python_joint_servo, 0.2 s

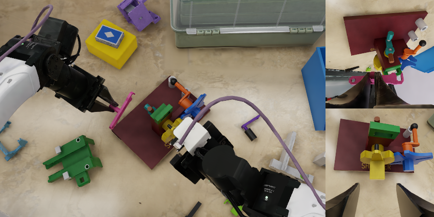R joints 59 68 27 10 20 -5, 213 -51 111, 69 53 -49, 69 -69 22, 61. L joints -15 96 75 -56 21 -72, 297 128 138, 8 -39 -92, 80 -53 29, 10. Camera 1 1 849, 38 1 -93, 0 -100 -1
right.servo_j([1.024, 1.180, 0.474, 0.183, 0.345, -0.082])
right.gripper.move(0.061)
left.servo_j([-0.270, 1.680, 1.305, -0.978, 0.362, -1.258])
left.gripper.move(0.010)

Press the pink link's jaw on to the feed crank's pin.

right.servo_j([1.025, 1.181, 0.475, 0.183, 0.346, -0.082])
right.gripper.move(0.062)
left.servo_j([-0.288, 1.815, 1.285, -0.934, 0.327, -1.144])
left.gripper.move(0.000)
